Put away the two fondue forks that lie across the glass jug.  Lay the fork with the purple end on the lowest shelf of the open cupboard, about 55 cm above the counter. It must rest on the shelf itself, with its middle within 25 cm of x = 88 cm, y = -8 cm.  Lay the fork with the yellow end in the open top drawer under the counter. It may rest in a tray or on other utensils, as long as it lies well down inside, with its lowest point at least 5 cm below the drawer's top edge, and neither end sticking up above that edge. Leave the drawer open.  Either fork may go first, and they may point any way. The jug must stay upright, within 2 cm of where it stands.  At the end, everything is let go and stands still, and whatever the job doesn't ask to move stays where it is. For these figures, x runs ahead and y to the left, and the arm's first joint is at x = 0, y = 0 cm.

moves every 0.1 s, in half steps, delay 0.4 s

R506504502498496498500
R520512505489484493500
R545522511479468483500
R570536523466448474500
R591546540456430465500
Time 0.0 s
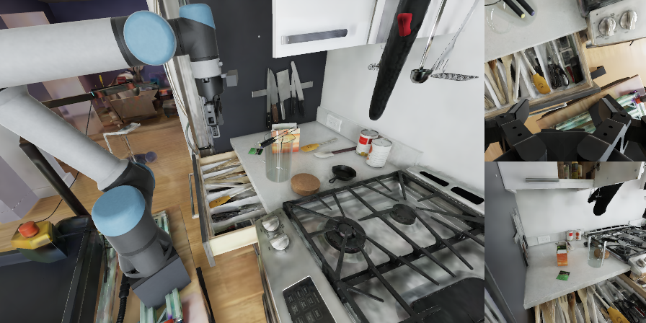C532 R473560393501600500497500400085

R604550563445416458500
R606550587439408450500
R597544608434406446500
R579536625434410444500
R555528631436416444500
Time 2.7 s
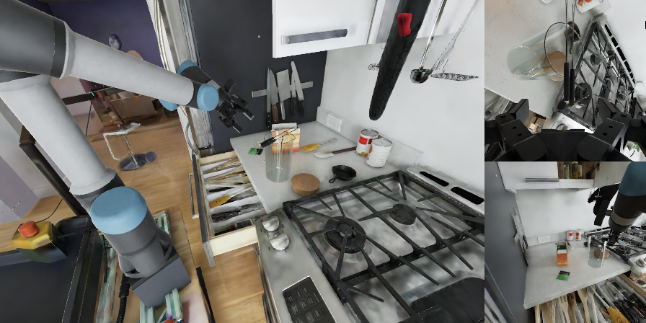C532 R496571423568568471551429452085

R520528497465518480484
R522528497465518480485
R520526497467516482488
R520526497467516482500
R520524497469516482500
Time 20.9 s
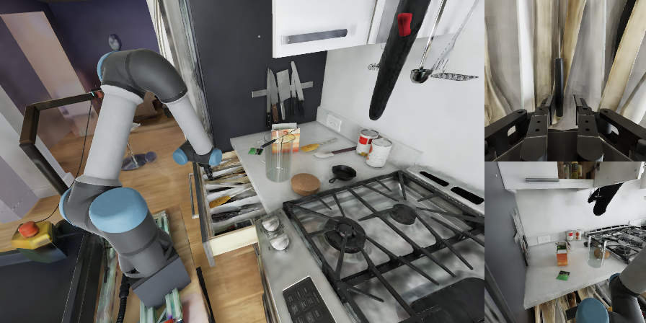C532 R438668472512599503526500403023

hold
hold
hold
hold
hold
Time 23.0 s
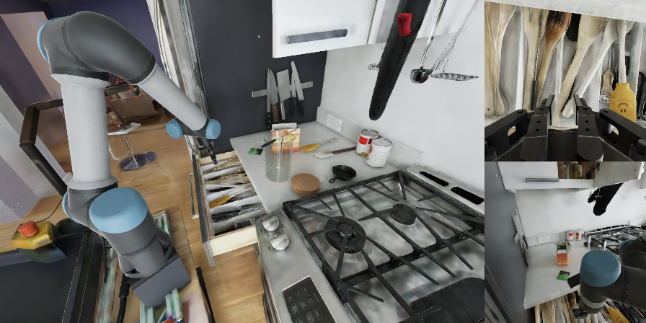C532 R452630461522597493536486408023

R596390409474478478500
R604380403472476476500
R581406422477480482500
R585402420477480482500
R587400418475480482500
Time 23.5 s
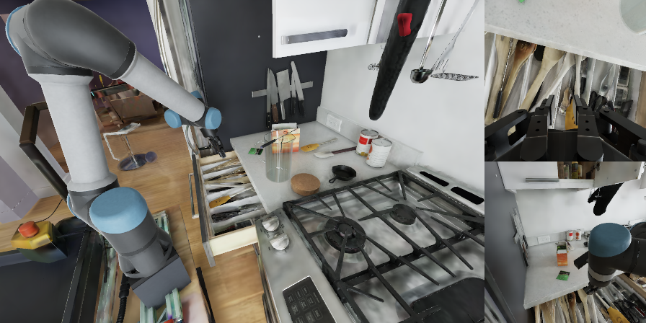C532 R466614449533593485544471415023

R596390409472478478500
R604380403470476476500
R581406422477480482500
R583402420477480482500
R587398418477480480500
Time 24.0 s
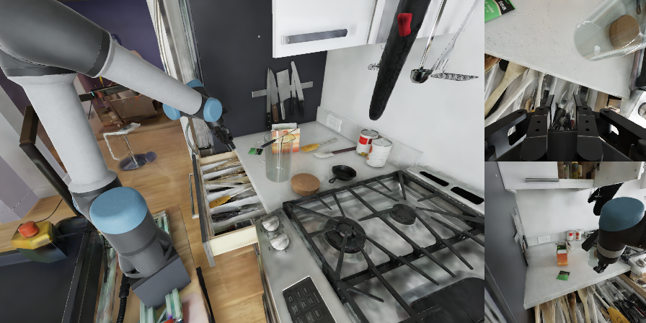C532 R480598437545587478549456425023

R589398418477480480500
R591396418475480480500
R568422437481484485500
R545448457487490489500
R524470474492494495500
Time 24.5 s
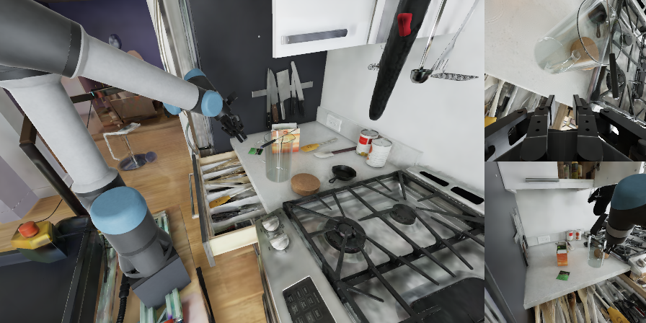C532 R493582424557578474551441437023

R511486485496498496500
R505494492
R502498496
hold
hold
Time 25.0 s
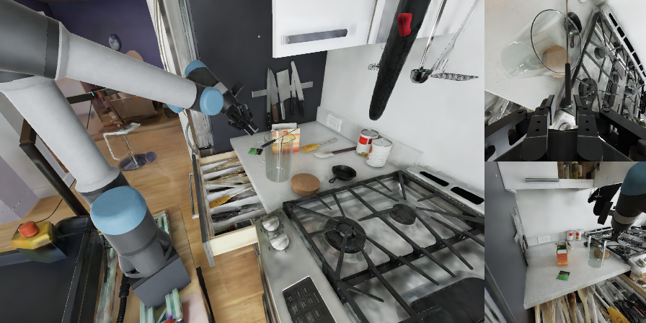C532 R501573417563572472551434445023

hold
hold
hold
R508510497500500502507
R516518495500500502507
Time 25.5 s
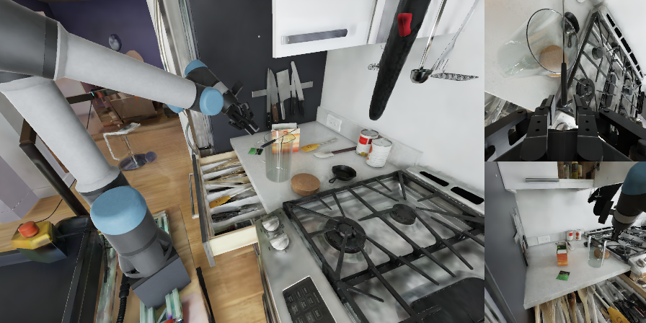C532 R502573416564571471551433446023

R522524493498500502507
R522524493498500502507
R521526491
R521526491
R521526489
R519526491
R519524491
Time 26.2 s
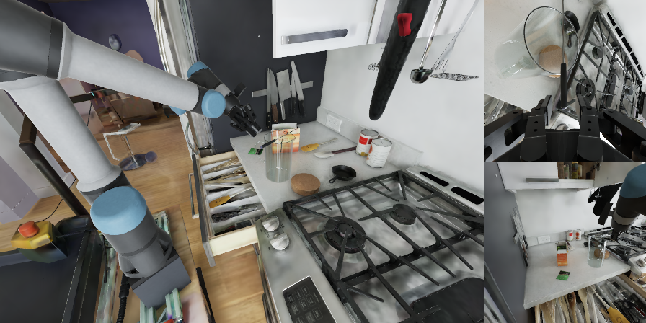C532 R504575415563572471551433446030

R516520493
R514518493
R512518493
R512516493
R510516493
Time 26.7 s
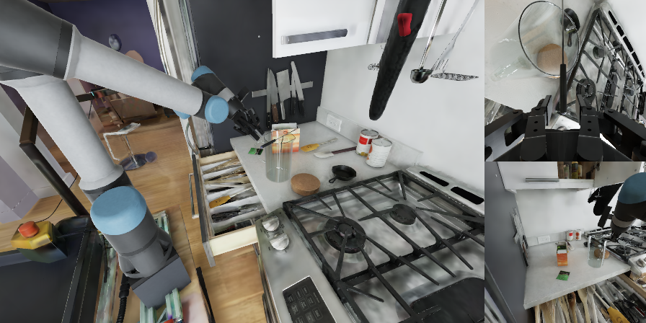C532 R507578414563572471551433446030

R510516493
R510514495
R508514495
R508512495
R508512495
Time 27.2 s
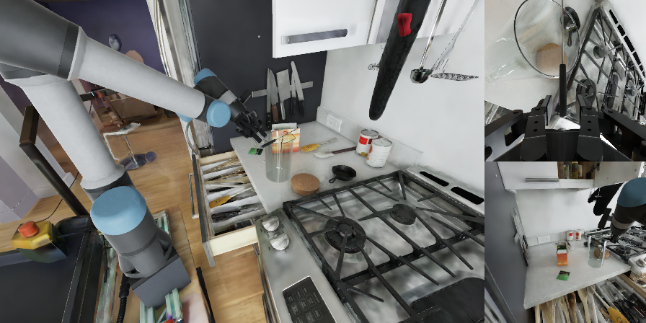C532 R509580413563572471551433446030

R506512496
R506510498
R506510498
R506510498
R506510498
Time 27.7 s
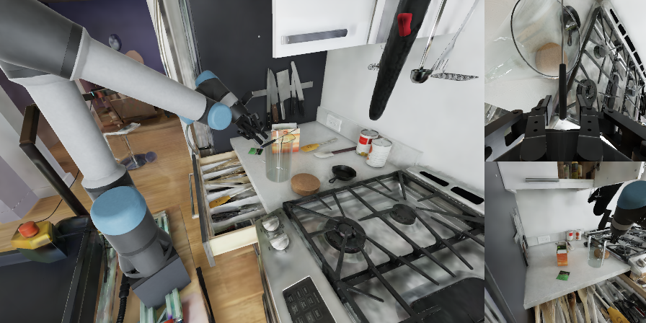C532 R510581412563572471551433446030

R506510498
R506510498
R506510498
R504510498
R504508496
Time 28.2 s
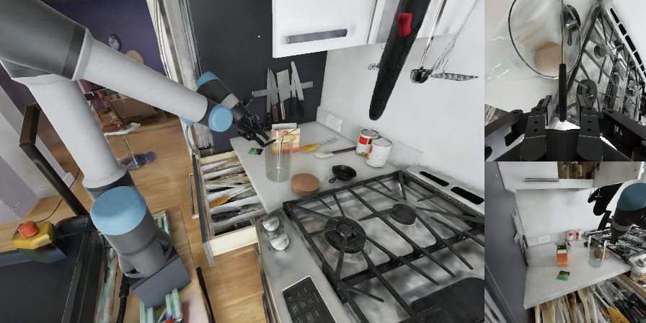C532 R511582412563572471551433446030

R504508498
R504506498
R502506500
R502504500
R502504500
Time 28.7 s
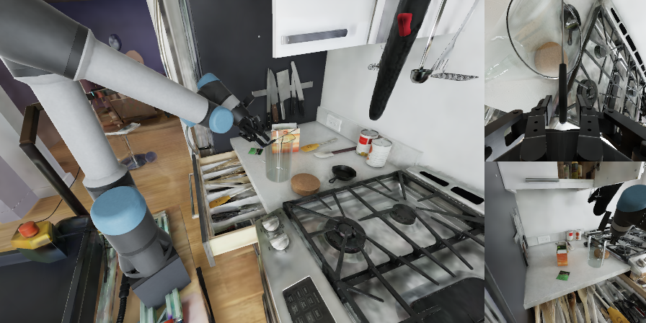C532 R511583411563572471551433446030

R502504500
hold
hold
hold
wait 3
R498500500500502500470
